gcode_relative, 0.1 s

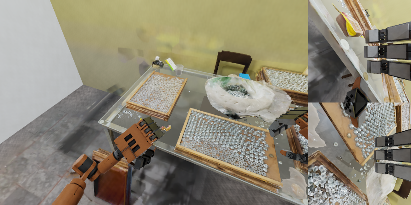R 409 -527 123, 9 5 -99, -91 42 -6, 57, tips -134 -48 135, -158 -114 132, -134 -143 130, -111 -169 117. L 497 -1 4, 47 -22 -85, 85 -14 51, 23, tips -132 65 124, -123 95 118, -96 118 121, -71 141 109. Base. Camera 85 2 649, 74 0 -67, -1 -100 0

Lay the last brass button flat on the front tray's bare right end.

T1 G91 G1 X0.0 Y0.0 Z0.0 A0.0 B0.0 C0.0 S55.8
T2 G91 G1 X-0.4 Y0.7 Z-0.4 A-0.5 B-1.3 C0.0 S22.0
